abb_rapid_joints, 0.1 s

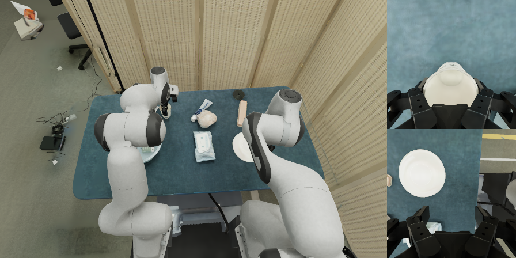R joints -13 -43 11 -154 8 111 32, 324 -252 306, 0 0 -100, -100 -9 0, 70. L joints 1 30 -3 -106 2 137 37, 650 228 100, 2 0 -100, -100 -8 -2, 64. Camera -106 40 1141, 51 1 -86, 2 -100 0
T_ROB_R: MoveAbsJ [-13.4,-42.9,11.2,-153.7,8.0,111.0,32.3], vmax, fine, tool0;
T_ROB_R: g_MoveTo 69.9;
T_ROB_L: MoveAbsJ [0.8,29.9,-3.0,-105.6,2.3,136.7,37.0], vmax, fine, tool0;
T_ROB_L: g_MoveTo 63.6;

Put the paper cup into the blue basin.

T_ROB_R: g_MoveTo 69.8;
T_ROB_L: MoveAbsJ [0.9,27.1,-3.2,-106.0,2.0,133.0,37.3], vmax, fine, tool0;
T_ROB_L: g_MoveTo 64.0;
